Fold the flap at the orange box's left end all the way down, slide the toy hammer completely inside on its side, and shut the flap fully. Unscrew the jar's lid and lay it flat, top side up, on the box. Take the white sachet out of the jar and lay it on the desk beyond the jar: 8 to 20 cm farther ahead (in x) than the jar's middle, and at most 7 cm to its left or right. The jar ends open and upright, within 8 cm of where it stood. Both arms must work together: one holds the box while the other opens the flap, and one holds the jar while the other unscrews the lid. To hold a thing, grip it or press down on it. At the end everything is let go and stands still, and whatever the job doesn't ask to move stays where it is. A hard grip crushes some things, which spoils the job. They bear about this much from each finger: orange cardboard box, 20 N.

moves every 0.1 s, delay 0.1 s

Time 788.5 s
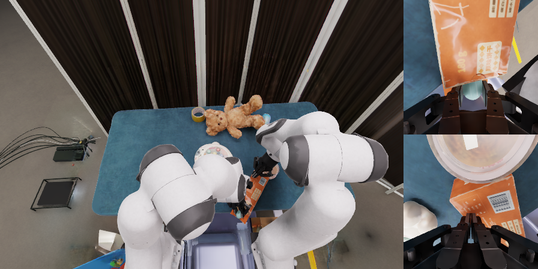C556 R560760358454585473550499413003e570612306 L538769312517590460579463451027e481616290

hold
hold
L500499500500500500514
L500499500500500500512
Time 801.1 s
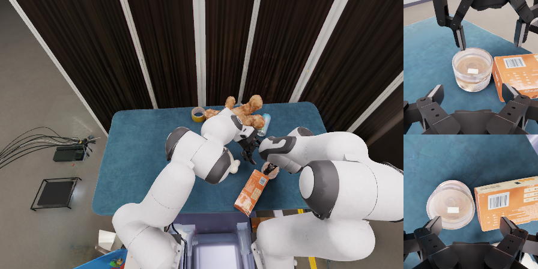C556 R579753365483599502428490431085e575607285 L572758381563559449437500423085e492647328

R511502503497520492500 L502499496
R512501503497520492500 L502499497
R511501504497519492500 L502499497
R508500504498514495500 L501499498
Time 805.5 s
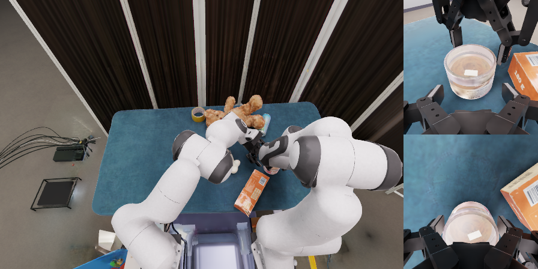C556 R590763371500600500405500468076e575611303 L582769382565555447437500423085e495659333

L511512494
L511507493
L512504491
L508501495
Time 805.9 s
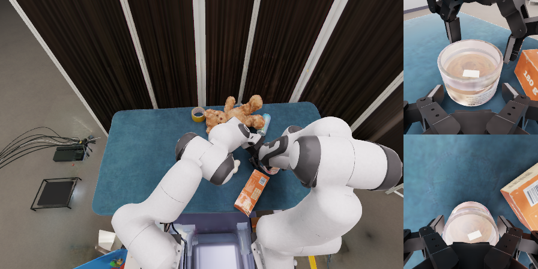C556 R590763371500600500405500468076e575611303 L586773378565554446436500423085e497662333

L503501499
L499500502500499500460
L500500501500500500460
L501500500500500500460
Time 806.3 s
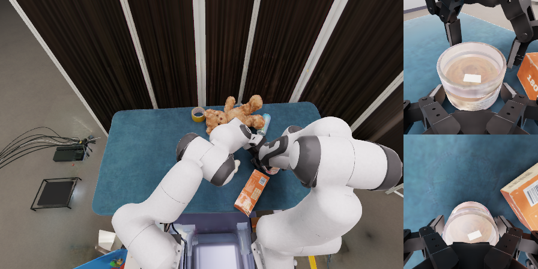C556 R590763371500600500405500468076e575611303 L587773378565554447437500422077e498663333

L501501499500500500460
L501501499500500500460
L501501499500500500460
R502501501500489500490
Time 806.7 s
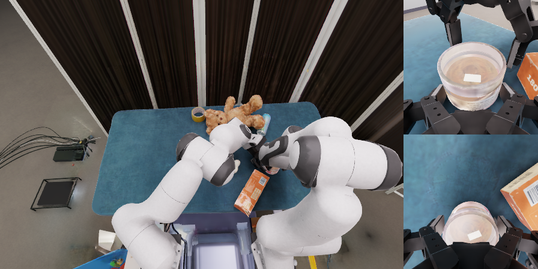C556 R590763371500600500405500468076e575611303 L587773378565554447437500422078e498663333

R504501502500479500490
R505501503500473500490
R504500504500470500490
R503500504500468500490
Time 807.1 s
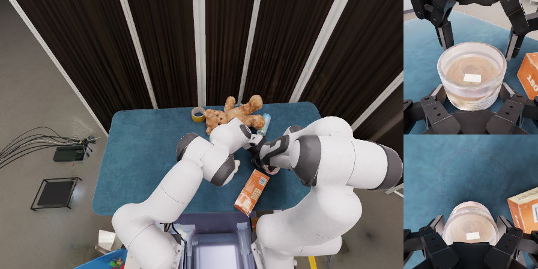C556 R592763372500600500424500435076e576611303 L587773378565554447437500422078e498663333

R503500504500468500490
R502500505499468500490
R501500505499468500490
R500500505499467501490
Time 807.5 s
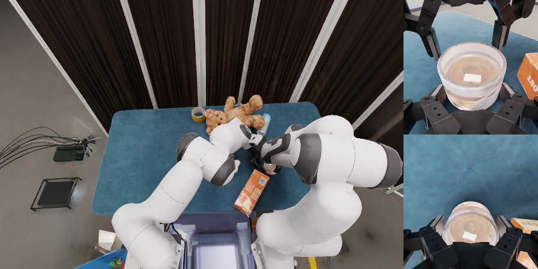C556 R594763374500600500464500407076e577612305 L587773378565554447437500423078e498663333

R499500505500467501490
R498500505500470501490
R497500504500472500490
R497499503499477500490
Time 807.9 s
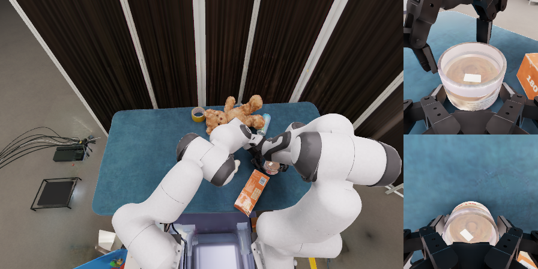C556 R595763377500600500510500401076e577612306 L587773378565554446436500423078e498663333

R497498502499481500490
R497492501499483500490
R496487501499484500490
R496484500499487500490
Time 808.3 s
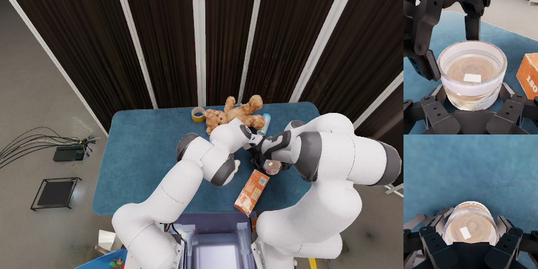C556 R594761378500600500534500406076e577612305 L587773377565554446436500423078e498663333

R497484500499489500490
R498491499500494500490
R502496499
hold
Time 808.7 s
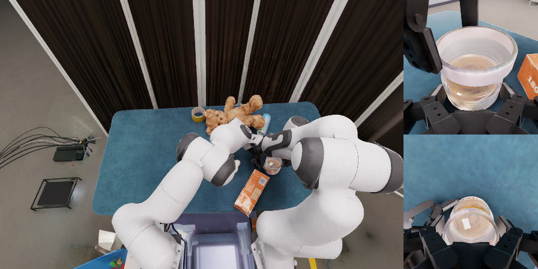C556 R593757379500600499545499411076e576611301 L588773377565554447437500423078e498663333

hold
hold
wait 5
R485498486 L499500501501500500514
R470497472 L499500501501500500507
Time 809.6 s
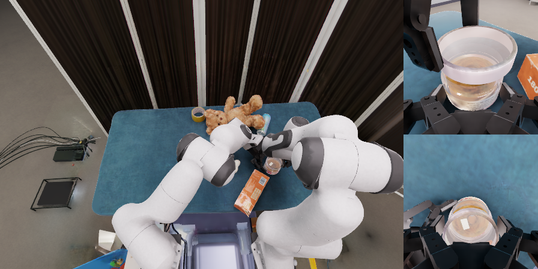C556 R592757377500600499545499411076e575610297 L588773377565554447437500423078e498662333

R456495458 L489493509501500501507
R454494456 L479485516
R460498461 L472464521501500502500
R465501467 L471452521503501504500
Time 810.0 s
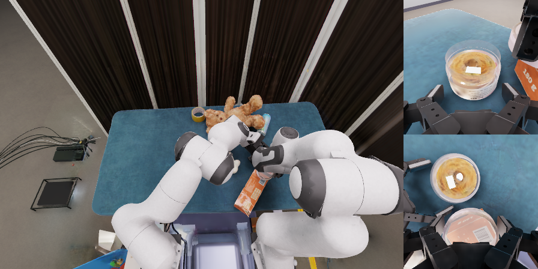C556 R577755362500600499546499411076e570607287 L582770383565556448437500422085e496659333

R481511483 L467453512505501507500
R494518494 L460462508506501508500
R501518502 L447477501506500508500
R501513502 L441481498507500508500
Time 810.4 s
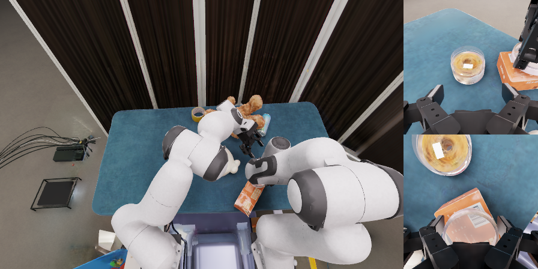C556 R570760355500600499545499411076e568607284 L567753389559565452437500422085e489644329

R500503501 L438482494507501508500
L440482494507501509500
L445484496506500508500
L450485496506500507500
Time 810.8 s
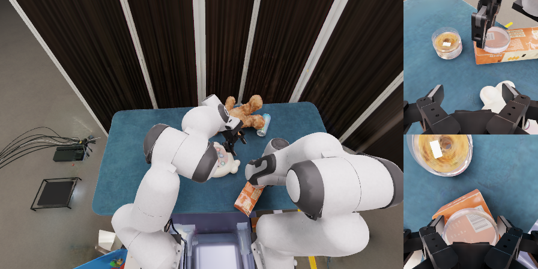C556 R570762355500600499545499411076e569608288 L542746389550576459437500422085e480630321

L465490496504500505500
L478492496503501504500
L493498497
L498499498
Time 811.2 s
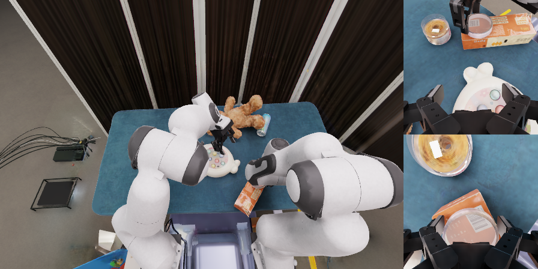C556 R570762355500600499545499411076e569608288 L529743388544582464437500423085e474623315

L500499498
L499498499
L499498499
L499498499
L499499498
L500499498
hold
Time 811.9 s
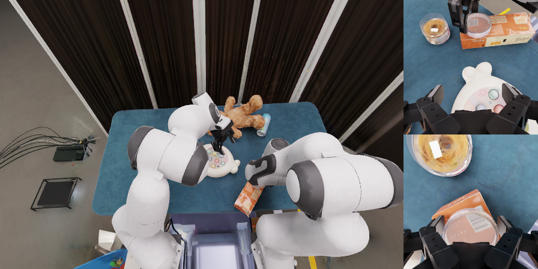C556 R570762355500600499545499411076e569608288 L529742388544582464437500423085e474623315

hold
hold
hold
R500500500500500500514
R500500500500500500509
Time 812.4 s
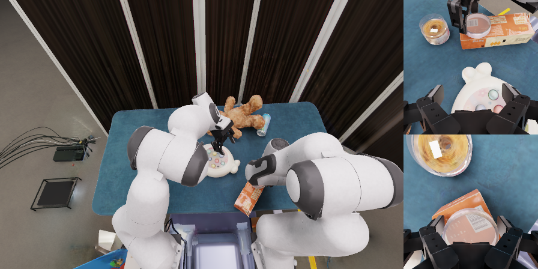C556 R570762355500600499545499411076e569608287 L529742387544582464436500423085e474623315

R500485501500500500509
R500470501
R509471513501495502500
R518486524502491503500
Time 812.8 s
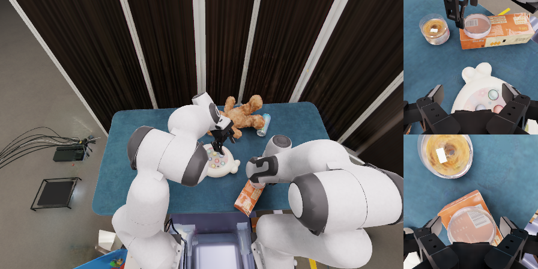C556 R571754356501600501547500412085e569607281 L529742387544582464436500423085e474623315

R531502537503488504460
R534502543504485504460
R528501540504487504460
R522504534503489503460
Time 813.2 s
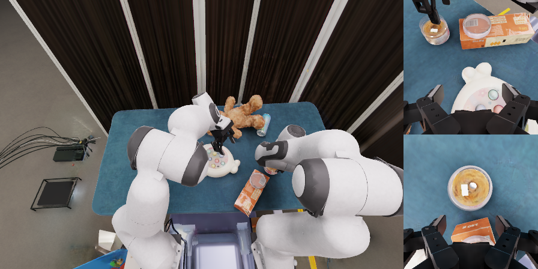C556 R583752371496600506562507422067e572608288 L529742387544582464436500423085e474623315

R510513518502493502460
R503518508501498501468
R498513500500499501477
R498504502500500500487
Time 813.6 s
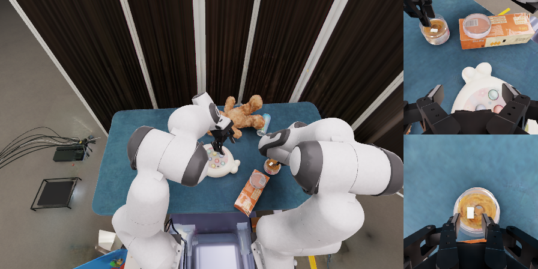C556 R587758377493600507568510428023e574610299 L529742387544582464436500423085e474623315

R499498502
hold
hold
hold
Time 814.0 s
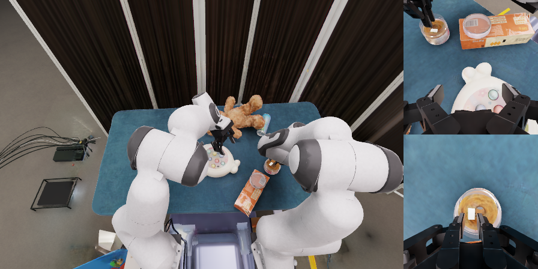C556 R587758378493599507568510427020e574610301 L529742387544582464436500423085e474623315

hold
R500502501
R501505502
R502507503
R502508503
R500508502
R500508501
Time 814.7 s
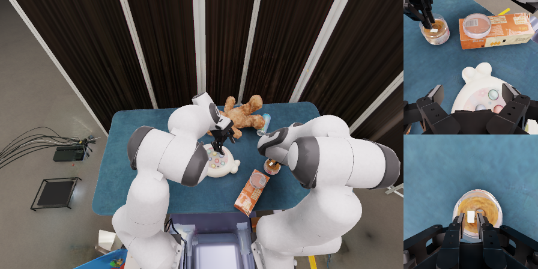C556 R588760378493600507568510427020e574611303 L529742387544582464436500423085e474623315

R500506501
R501506501
R500507501
R500508501
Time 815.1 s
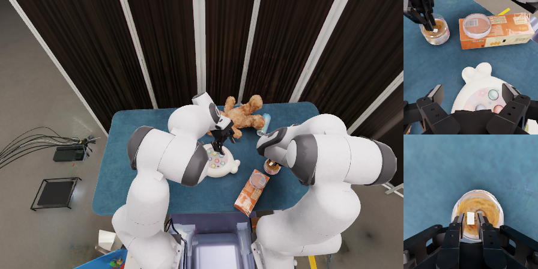C556 R588762378493600507568510427020e574612305 L529742387544582464436500423085e474623315

R501508501
R501506501
R501504501
R500502501
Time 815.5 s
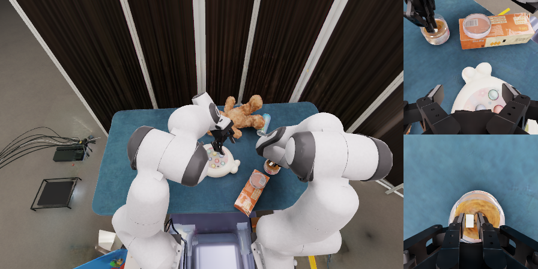C556 R588765378493600507568510427020e574613308 L529742387544582464436500423085e474623315

R500500500
hold
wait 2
R500500500500500500480
R500500500500500500480
